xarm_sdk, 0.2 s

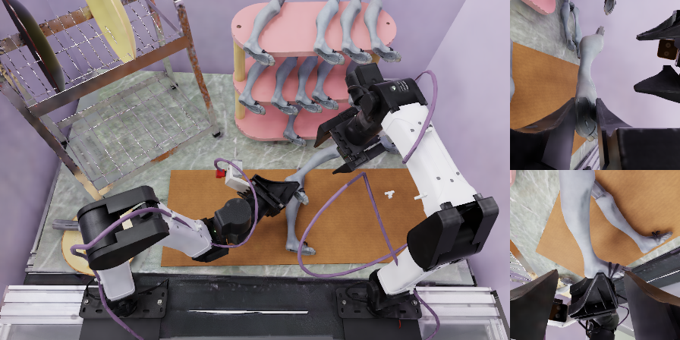R 285 -174 230, 21 14 -97, -81 -53 -25, 71. L 241 -89 164, 81 -59 -2, -19 -29 94, 22. Camera -184 19 944, 52 -2 -86, 0 -100 3
right.set_servo_cartesian([284.9, -173.7, 230.1, -165.6, 0.2, -56.9])
right.set_gripper_position(695)
left.set_servo_cartesian([241.3, -89.1, 163.7, 91.3, -20.2, 53.6])
left.set_gripper_position(215)

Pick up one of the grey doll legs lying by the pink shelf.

right.set_servo_cartesian([265.0, -226.7, 234.0, -168.8, -5.4, -54.2])
left.set_servo_cartesian([246.9, -88.4, 176.5, 90.5, -20.9, 55.9])
left.set_gripper_position(0)
